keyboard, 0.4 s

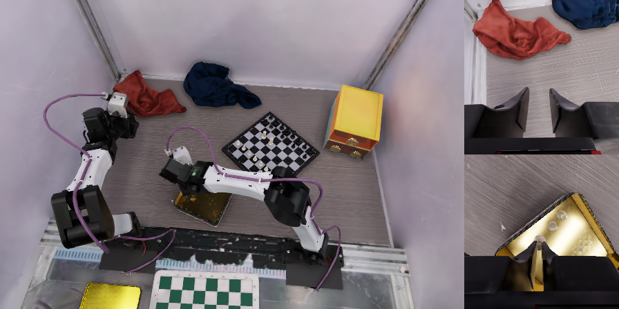R -135 917 388, -25 84 48, 88 -1 47, 9. L -348 826 598, 20 41 89, 97 0 -23, 32. Camera 991, 1 87 49, 100 -1 0

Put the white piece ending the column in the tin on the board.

R> d78 r12 w64 i1 e6 j1 x9 L> x1
